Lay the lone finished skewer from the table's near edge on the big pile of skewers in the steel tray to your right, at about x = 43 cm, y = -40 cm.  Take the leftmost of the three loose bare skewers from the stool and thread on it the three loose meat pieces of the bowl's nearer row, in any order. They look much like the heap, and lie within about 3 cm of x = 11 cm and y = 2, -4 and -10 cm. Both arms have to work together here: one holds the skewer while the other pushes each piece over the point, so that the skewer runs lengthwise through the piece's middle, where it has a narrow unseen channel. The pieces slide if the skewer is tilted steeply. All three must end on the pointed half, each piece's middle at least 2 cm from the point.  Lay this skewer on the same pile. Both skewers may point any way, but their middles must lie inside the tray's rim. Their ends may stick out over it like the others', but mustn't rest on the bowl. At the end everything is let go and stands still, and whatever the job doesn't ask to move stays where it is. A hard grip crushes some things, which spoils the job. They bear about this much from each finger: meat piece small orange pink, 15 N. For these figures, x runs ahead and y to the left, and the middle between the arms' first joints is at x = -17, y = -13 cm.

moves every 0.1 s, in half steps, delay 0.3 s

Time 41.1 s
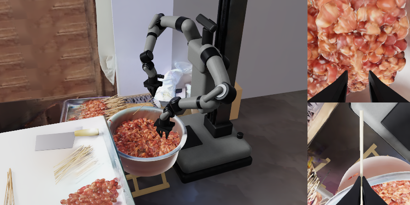C535 R503792684502600495586495450002e515698753 L517810607500600500591500459029e582711567

R499500521e512484502
R502502513e509490503
R500500506e506496502
R501500504
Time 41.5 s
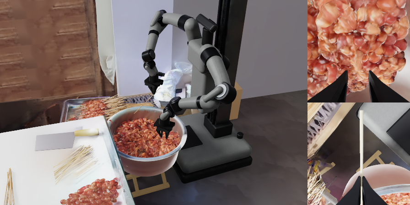C535 R504792690500600500587500451002e518693753 L517810607500600500591500459029e582711567

R501502503
hold
hold
R503502503
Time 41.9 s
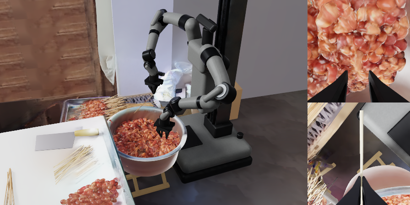C535 R503792691500600500587500450002e518692753 L517810607500600500591500459029e582711567

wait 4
L497506501
L497512501
L500514500
L499514502
L501518503
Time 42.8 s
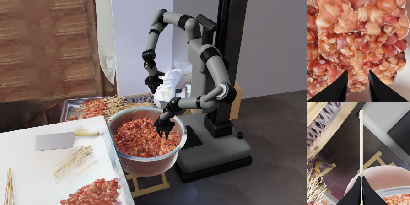C535 R504792691500600500587500450002e519692753 L517811607500600500591500459029e582711567

L502516501
L502516501
L500518500
L502516501
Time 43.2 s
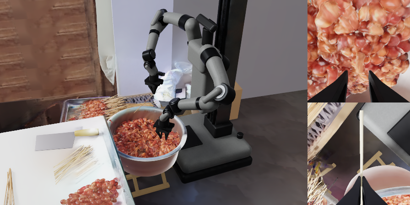C535 R504792691500600500586500450002e519692753 L516813607500600500591500459029e581713567

L502516501
L500518500
L502516501
L501516503
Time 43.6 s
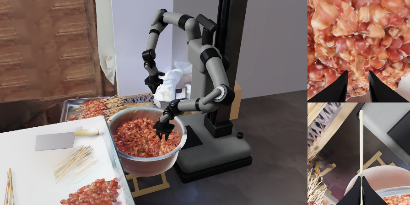C535 R504792691500600500586500450002e519692753 L516815607500600500591500459029e580714567

L499516502
L502514501
L502512501
L500510500
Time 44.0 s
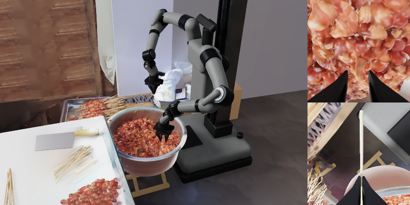C535 R504792691500600500586500450002e519692753 L516817607500600500591500459029e580716567

L502512501
L502512501
L503512499
L502512501
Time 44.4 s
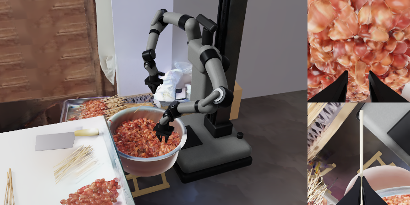C535 R504792691500600500586500450002e519692753 L516818607500600500591500459029e579717567

L500512500
L499512502
L500512500
L500512500
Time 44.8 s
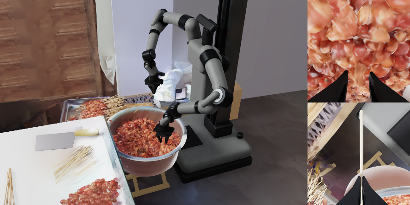C535 R504792691500600500586500450002e519692753 L516820607500600500591500460029e579717567

L500500500
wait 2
L501498498
L501496498
hold
L501498503500500500495
L501498503500500500495
L499500502500500500495
L500502500500500500495
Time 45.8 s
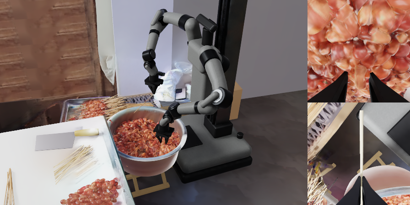C535 R504792691500600500586500450002e519692753 L516820607500600500591500460028e579718568

L502500501500500500495
L501500498500500500495
L500500500500500500495
L500500500500500500495
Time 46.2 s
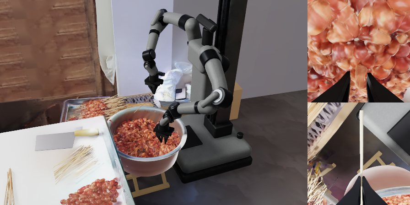C535 R504792691500600500586500450002e519692753 L516820608500600500591500460021e579718568

hold
hold
hold
hold
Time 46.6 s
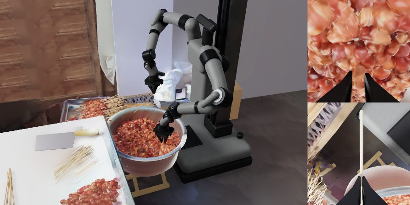C535 R504792691500600500586500450002e519692753 L516820608500600500591500460016e579717568

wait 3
L490460503500502500495
L478420507500504500508
L444412514500506500500
L416426515497508501500
L412442528500512500500
L414446540503514499500e444528510
L421452532501510498500e449528512
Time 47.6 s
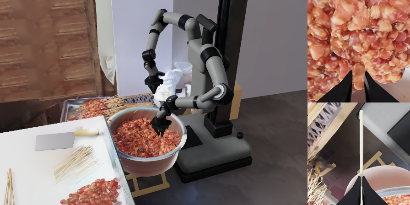C535 R504792691500600500586500450002e519692753 L510807609500600500591500458016e578713567

L435464528501508498500
L452478528502508494500
L440476526501506498500
L424472522499506502500
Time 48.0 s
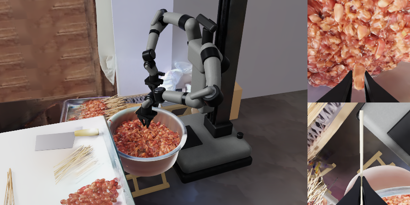C535 R504792691500600500586500450002e519692753 L491795613498600499588501452016e567716569

L430478524502506501500
L433488523
L433494521
L440496521
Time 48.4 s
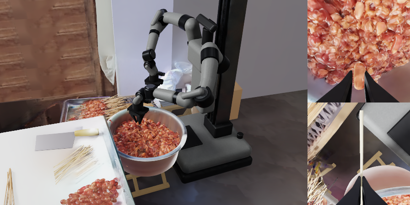C535 R504792691500600500586500450002e519692753 L480792617500600499586500449016e558720573

L457496519e458490528
L481498525e472482520
L493498532
L500502536
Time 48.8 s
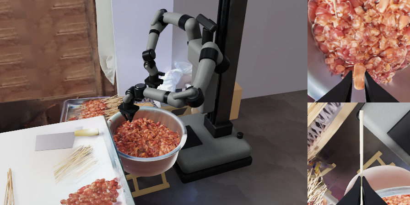C535 R504792691500600500586500450002e519692753 L468791620500600500586500449016e549723579

L501504532
L500502525
L500502523e488484509
L499502521e488482511
